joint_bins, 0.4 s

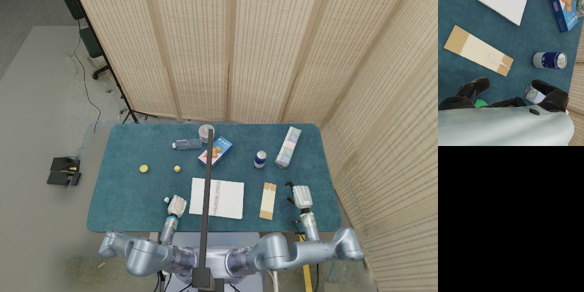R joints 5 -63 1 -97 -91 90 3, 320 -359 223, 42 41 -81, 82 20 53, 57, tips -5 95 119, -22 142 133, -26 79 87, -42 74 79, -59 69 77. L joints -16 -104 0 -106 62 81 95, 294 205 51, 24 27 -93, 83 -56 4, 23, tips 2 92 116, 21 117 144, 30 69 105, 44 68 91, 58 62 77. Camera -109 -31 1384, 51 1 -86, 1 -100 0

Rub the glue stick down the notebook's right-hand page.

139 130 128 117 140 110 156 143 128 128 128 128 128 128 128 128 128 128 128 128 128 128 128 119 164 102 91 95 98 87 0 128 128 128 128 128 128 128 128 128 128 128 128 128 128 128
